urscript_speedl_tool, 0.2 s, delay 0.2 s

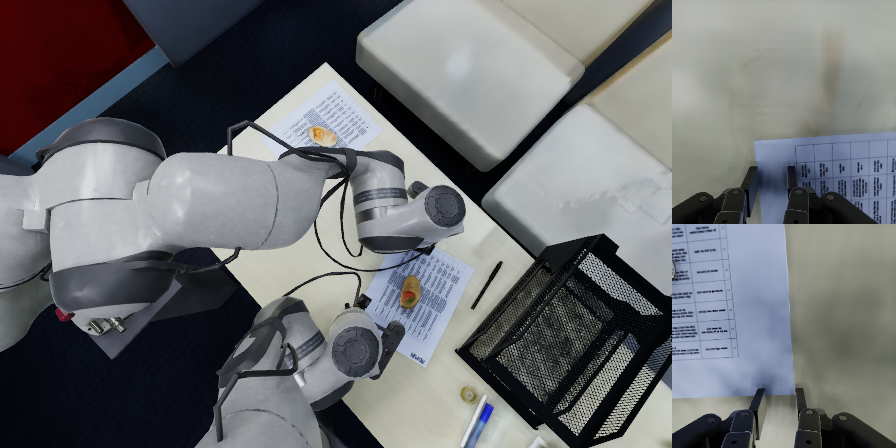R 37 838 -78, 3 100 3, -54 4 -84, 28. L 170 838 116, 1 100 -1, 83 -2 -56, 29. Camera 852, 0 98 19, 100 0 0

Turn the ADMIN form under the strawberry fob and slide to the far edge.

speedl(in_tool([0.000, 0.000, 0.000, 0.00, 0.00, 0.00]), a=5) # right
rq_move(174) # right
speedl(in_tool([0.001, 0.026, 0.001, -0.01, 0.02, 0.04]), a=5) # left
rq_move(173) # left
